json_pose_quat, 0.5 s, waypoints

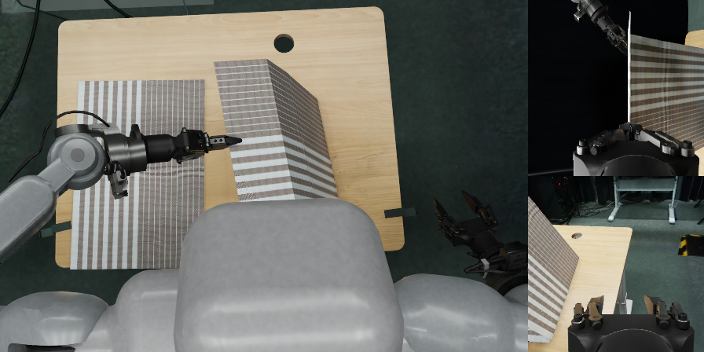R 231 -405 206, 75 20 -63, 20 -98 -7, 61. L 336 11 348, 12 -94 -31, -4 30 -95, 2. Camera 38 -21 1502, 20 -1 -98, -5 -100 0
{"right": {"position": [0.231, -0.405, 0.206], "rotation": [0.073, -0.901, -0.075, -0.422], "gripper": 0.061}, "left": {"position": [0.336, 0.011, 0.348], "rotation": [0.037, -0.051, 0.806, -0.588], "gripper": 0.002}}

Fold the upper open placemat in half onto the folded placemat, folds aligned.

{"right": {"rotation": [0.073, -0.900, -0.076, -0.423], "gripper": 0.060}, "left": {"position": [0.329, 0.071, 0.338], "rotation": [0.029, -0.055, 0.853, -0.518], "gripper": 0.000}}
